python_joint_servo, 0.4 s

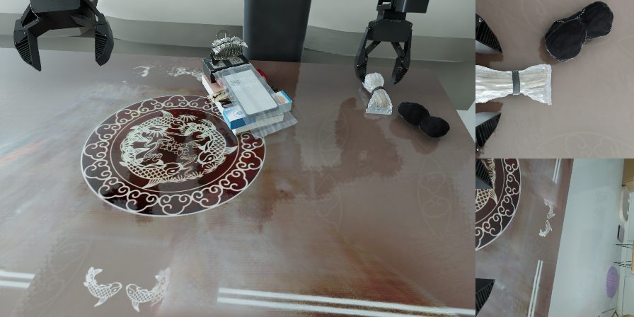R joints 9 -10 -17 -115 9 44 41, 472 -337 191, 78 23 -58, 28 -96 0, 94. L joints 15 65 -53 -119 72 3 48, 195 261 31, 44 1 -90, 1 -100 0, 69. Camera 893 -14 493, -66 -7 -75, -11 99 1
right.servo_j([0.162, -0.170, -0.296, -2.008, 0.158, 0.774, 0.710])
right.gripper.move(0.094)
left.servo_j([0.259, 1.139, -0.928, -2.077, 1.260, 0.060, 0.845])
left.gripper.move(0.069)

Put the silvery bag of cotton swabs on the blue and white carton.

left.servo_j([0.237, 1.101, -0.928, -2.025, 1.252, 0.075, 0.821])
left.gripper.move(0.068)
